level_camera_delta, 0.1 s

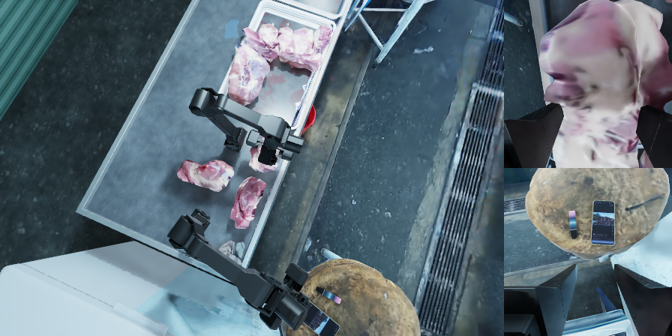R 127 854 -250, 46 83 -31, -56 0 -83, 46. L 71 979 272, -2 100 0, -93 -2 38, 65. Camera 1082, 0 98 20, 100 0 0

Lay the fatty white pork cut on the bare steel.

R500500500500500500501 L498525501500501501459
